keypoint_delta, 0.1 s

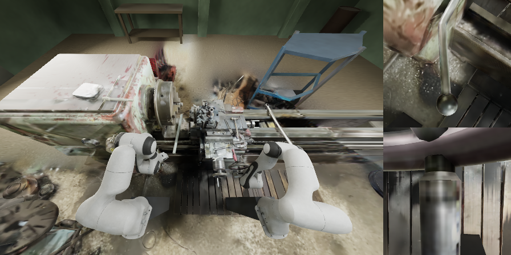R 518 1265 190, -14 99 -4, 99 14 0, 53. L -321 1172 308, -4 100 6, 83 0 56, 7. Camera 962, 0 85 53, 100 0 0

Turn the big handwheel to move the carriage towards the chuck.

R497509498505500500495499500 L500518498502500505495500499
